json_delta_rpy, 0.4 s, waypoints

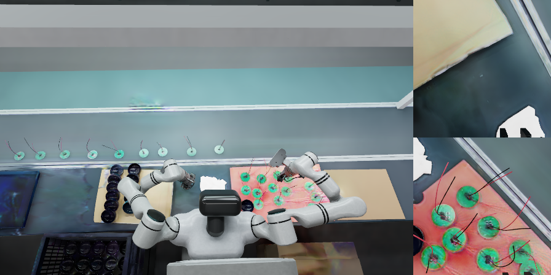R 270 -362 187, 15 -1 -99, 75 -65 12, 24. L 261 103 106, 9 -23 -97, 83 -52 20, 23. Camera -102 48 1338, 46 -2 -89, -2 -100 1

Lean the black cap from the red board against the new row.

{"right": {"position": {"x": 0.1, "y": -0.1, "z": 0.2}, "rotation": {"roll": -0.1, "pitch": 0.0, "yaw": -0.1}, "grip": 0.38}, "left": {"position": {"x": -27.9, "y": -163.1, "z": -1.9}, "rotation": {"roll": -2.5, "pitch": 6.9, "yaw": 6.0}, "grip": 0.38}}
